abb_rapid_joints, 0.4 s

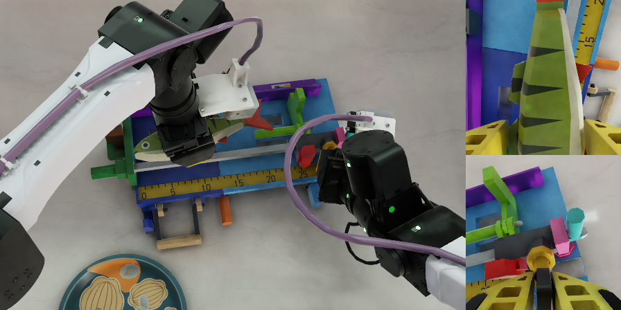R joints 27 73 37 -9 13 28, 327 -185 110, 72 11 -68, -4 -98 -20, 11. L joints -37 124 121 -78 5 36, 356 24 139, 6 -15 -99, -96 -29 -1, 53. Camera 3 2 859, 40 -5 -91, -3 -100 4
T_ROB_R: MoveAbsJ [27.2,72.5,37.2,-8.9,13.0,28.4], vmax, fine, tool0;
T_ROB_R: g_MoveTo 11.1;
T_ROB_L: MoveAbsJ [-36.5,124.0,120.6,-78.0,4.9,36.5], vmax, fine, tool0;
T_ROB_L: g_MoveTo 52.8;

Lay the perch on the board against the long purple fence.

T_ROB_R: g_MoveTo 8.2;
T_ROB_L: MoveAbsJ [-33.9,134.0,133.0,-82.4,6.4,43.1], vmax, fine, tool0;
T_ROB_L: g_MoveTo 48.6;
